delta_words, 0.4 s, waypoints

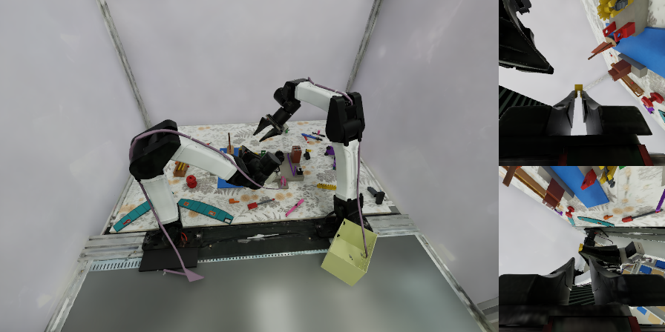R 39 491 695, -67 70 -23, 65 41 -64, 30. L -22 515 634, -6 24 97, -52 82 -23, 16. Camera 707, 0 69 73, 100 0 0

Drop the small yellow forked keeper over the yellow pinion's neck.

R left 21 up 4 near 16 tipnear 13 cw 2 tipright 1 close 1 L right 6 up 11 tipaway 1 tipleft 2 close 16
